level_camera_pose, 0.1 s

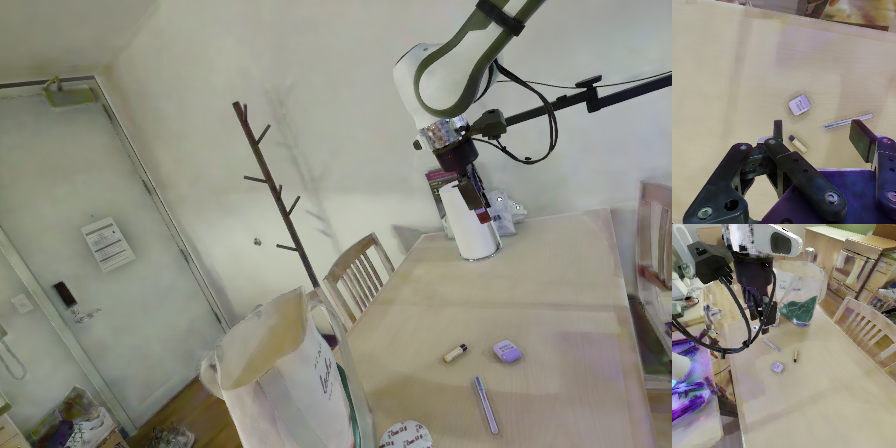R 229 258 687, 16 99 0, -40 6 -91, 66. Camera 623, -9 24 97, 93 37 0
R557565422516599500460506409066

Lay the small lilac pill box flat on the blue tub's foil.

R556577422513599498443506418066
